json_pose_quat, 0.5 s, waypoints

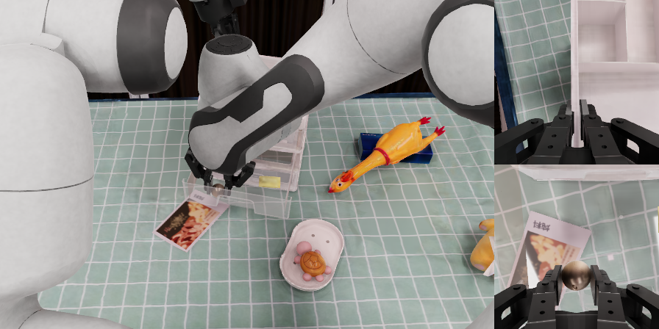R 444 113 96, 1 8 -100, -17 -98 -8, 26. L 697 90 227, -7 -34 -94, -98 18 1, 5. Camera -159 37 795, 69 2 -72, 4 -100 1
{"right": {"position": [0.444, 0.113, 0.096], "rotation": [0.042, -0.995, 0.085, -0.002], "gripper": 0.026}, "left": {"position": [0.697, 0.090, 0.227], "rotation": [0.135, 0.633, -0.755, 0.110], "gripper": 0.005}}

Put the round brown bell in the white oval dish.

{"right": {"position": [0.440, 0.099, 0.185], "rotation": [0.042, -0.995, 0.085, -0.001], "gripper": 0.000}, "left": {"position": [0.696, 0.090, 0.226], "rotation": [0.135, 0.632, -0.755, 0.110], "gripper": 0.000}}
